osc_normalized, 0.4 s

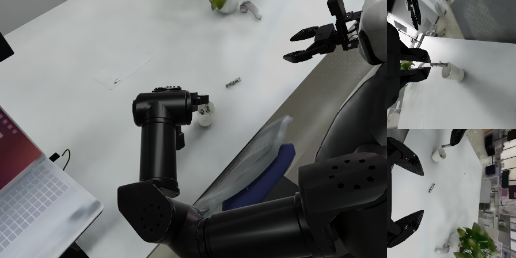R 370 -332 216, 76 23 -60, 28 -96 -2, 92. L 472 -12 164, 6 -75 -66, 87 36 -33, 10. Camera 100 469 936, 35 -41 -85, -76 -65 0

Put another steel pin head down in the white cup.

[0.000, 0.000, 0.000, 0.000, 0.000, 0.000, -1.00, 0.039, -0.133, 0.027, -0.062, -0.431, -0.410, 1.00]
